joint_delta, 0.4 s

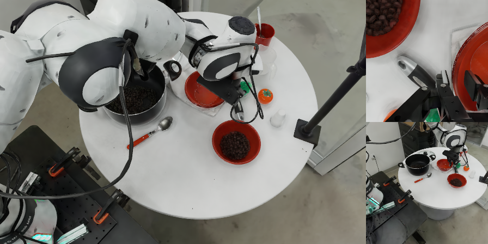R joints -6 56 -7 -84 8 140 -16, 690 -140 78, -1 0 -100, -1 100 0, 28. Camera 181 -385 950, 35 30 -89, 65 -76 0

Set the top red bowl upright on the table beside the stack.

R500500500500500500497472
